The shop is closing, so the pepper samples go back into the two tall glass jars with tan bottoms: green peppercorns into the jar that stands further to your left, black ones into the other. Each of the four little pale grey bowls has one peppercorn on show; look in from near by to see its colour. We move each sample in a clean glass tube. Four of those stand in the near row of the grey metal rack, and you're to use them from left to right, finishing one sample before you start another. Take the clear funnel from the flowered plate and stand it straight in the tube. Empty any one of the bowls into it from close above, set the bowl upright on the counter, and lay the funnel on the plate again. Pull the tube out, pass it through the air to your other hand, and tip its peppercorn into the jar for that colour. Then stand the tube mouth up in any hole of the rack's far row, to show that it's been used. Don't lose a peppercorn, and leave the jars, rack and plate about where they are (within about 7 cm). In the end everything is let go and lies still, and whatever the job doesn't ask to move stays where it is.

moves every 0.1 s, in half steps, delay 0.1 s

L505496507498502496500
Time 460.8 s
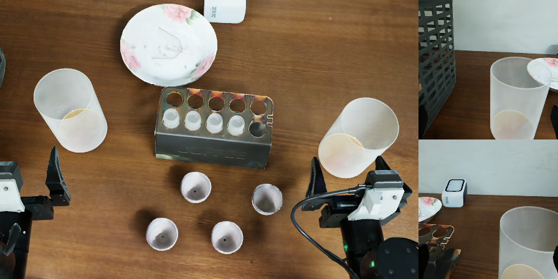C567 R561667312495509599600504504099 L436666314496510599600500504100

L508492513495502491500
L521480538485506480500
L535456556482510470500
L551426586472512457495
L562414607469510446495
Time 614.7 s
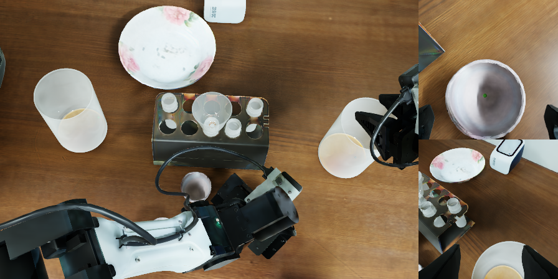C567 R568657329446550568580504560049 L535705301541580543571501430089

L512504517
L512492517502502498479
L514486516501502496479
L512486517501502496490
L512486517
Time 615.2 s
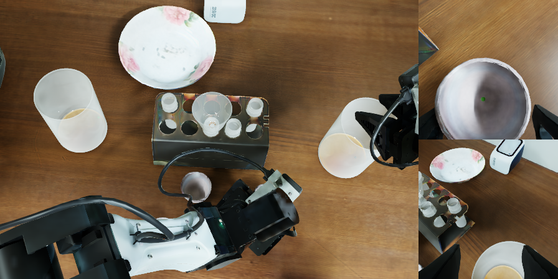C567 R568657329446550568580504560049 L535708302541581543571501430069

L512486517
L514488514
L515486510
L513490506
L508494503
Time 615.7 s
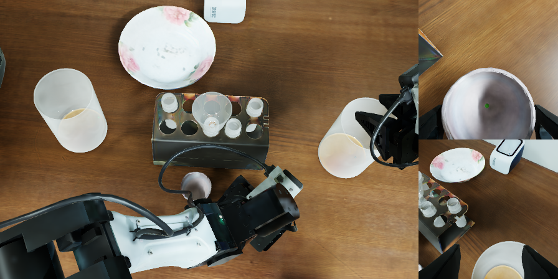C567 R568657329446550568580504560049 L536707303541580543571501429069

L504496501
hold
hold
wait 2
L500500500500500500495
L500500500500500500495
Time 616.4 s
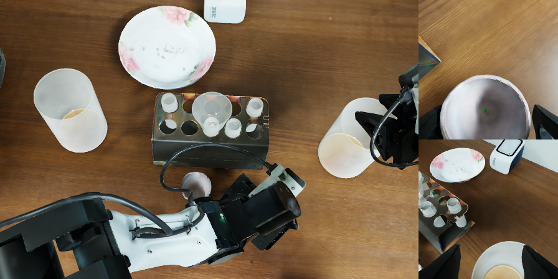C567 R568657329446550568580504560049 L537706304542580543570501429068

L500500500500500500492
L500500500500500500492
L500500500500500500492
L500500500500500500492
L500500500500500500493
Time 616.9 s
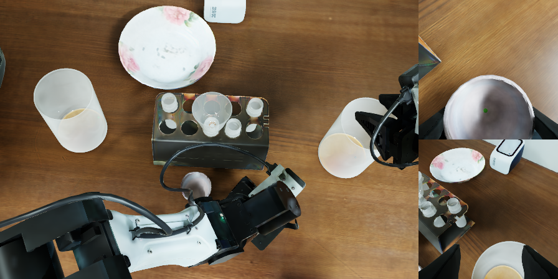C567 R568657329446550568580504560049 L537706304542580543570501429056

L500500500500500500494
L500500500500500500495
L500500500500500500495
L500492502502498500506
L502482504
L497454508509498505500
L494426513517498508500
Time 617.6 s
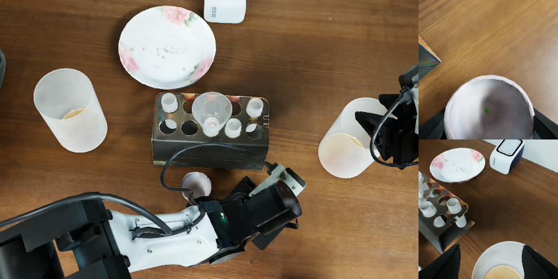C567 R568657329446550568580504560049 L536706304541581542570501429055

L483382526532494512500
L477338541548492514500
L465312557561488520500
L452308567570484529500
L430320580576476539500
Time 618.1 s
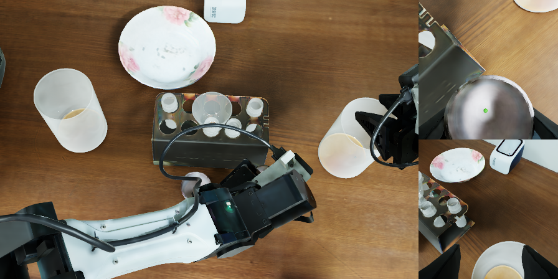C567 R568657329446550568580504560049 L531687309527578557570524433055

L412330586579468546500
L397348594578460555500
L386360601576452557500
L384394602566450560500
L384432598555450566500
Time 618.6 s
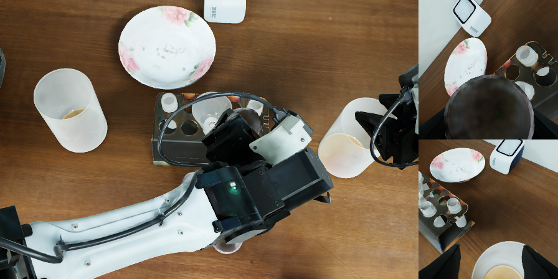C567 R568657329446550568580504560049 L518662326495550586566567465055

L410472570532468577500
L433488547515484585500
L462494519496504595500
L476502503480516607500
L483514492469522617500
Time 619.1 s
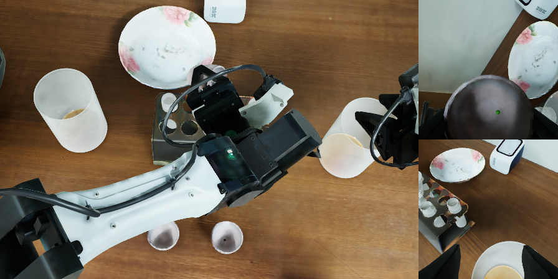C567 R568657329446550568580504560049 L506657340469528591534593483055

L491520489465524619500
L494518489463526622500
L496514488463528622500
L496510488463528620500
L498506486463528620500
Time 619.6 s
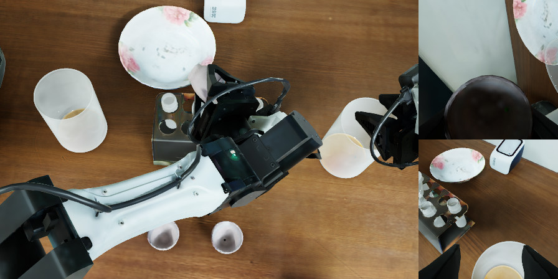C567 R568657329446550568580504560049 L507659340468527591465586462055

L500506486463528620500
L504504485465530617500
L506496487471526603500
L506494487475522590500
L504494487484516565500
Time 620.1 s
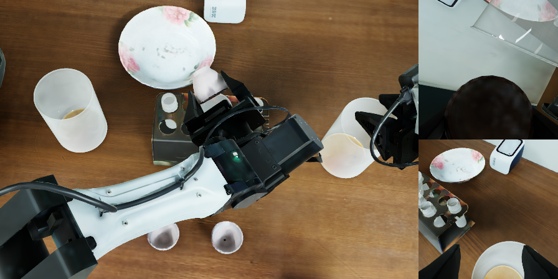C567 R568657329446550568580504560049 L507660340467527591416535459055

L503492490491510543500
L501490490499504524500
L501488492502502514500
L501490492505500509500
L501490492505500505500
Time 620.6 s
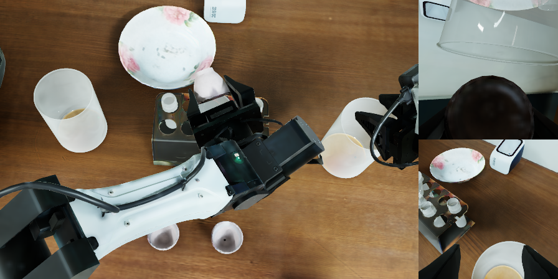C567 R568657329446550568580504560049 L508661339468527591408513463055

L499492492505498505500
L497494494
L496496497
hold
hold
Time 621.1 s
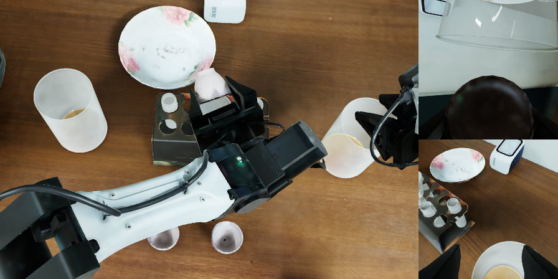C567 R568657329446550568580504560049 L508659338466524591408511463055

hold
hold
L505502495498502488500
L511500493499502478500
L523498479498504454500
L536494469495506432500
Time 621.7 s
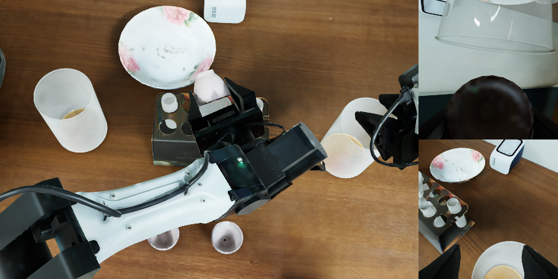C567 R568657329446550568580504560049 L508660337467525591408513463055

L553490455491504400500
L563482443488502377500
L570490434480492357500
L571506428471486351500
L569534427456474350500
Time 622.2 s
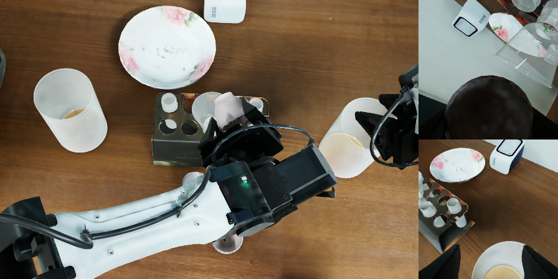C567 R568657329446550568580504560049 L517662327487544589428558461055

L567554425447468354500
L560578422438460361500
L558594420429454368500
L553604423422448377500
L549610425416444384500
